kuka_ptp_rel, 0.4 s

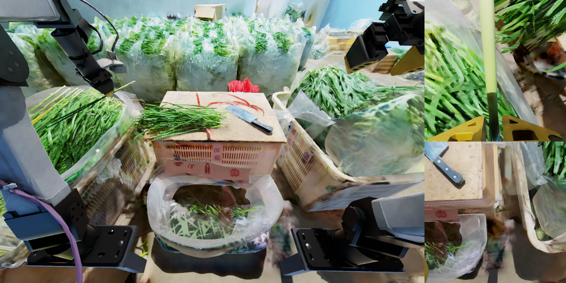R joints -14 76 98 -84 -7 -12, 270 -346 695, 47 1 -88, -1 -100 -2, 93. L joints 13 115 111 -74 3 48, 423 390 557, 23 0 -97, -56 -82 -13, 7. Camera -78 6 801, 72 0 -69, 1 -100 1

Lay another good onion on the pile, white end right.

L: PTP_REL {A1 -8.13, A2 3.10, A3 3.55, A4 -1.27, A5 -1.34, A6 3.21}
L: GRIP(4.4)
